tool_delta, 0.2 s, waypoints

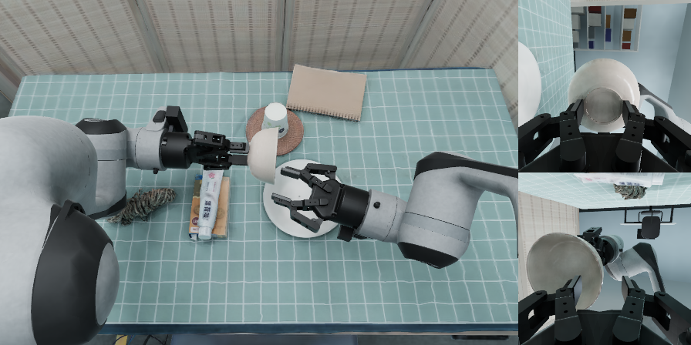R 38 651 253, -94 0 33, -33 0 -94, 48. L -47 654 323, 100 0 -7, 0 -100 0, 46. Camera 860, -2 92 40, 100 2 0

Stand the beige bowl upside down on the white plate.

R493497449500500500537 L499498513513499501484
